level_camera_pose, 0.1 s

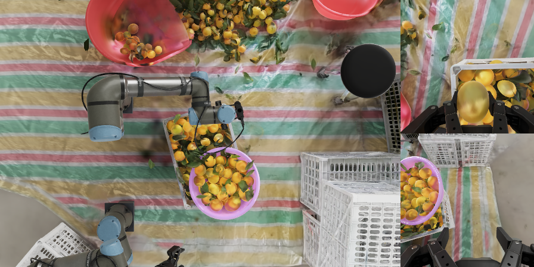R -73 1371 -587, 46 89 -3, -1 -3 -100, 88. L 103 1618 39, 0 100 0, 25 0 -97, 53. Camera 1990, 0 100 -3, 100 0 0
R482843103546589497499497400088 L526904260500600500525500403053

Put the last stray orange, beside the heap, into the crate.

L525904259500600500525500403014
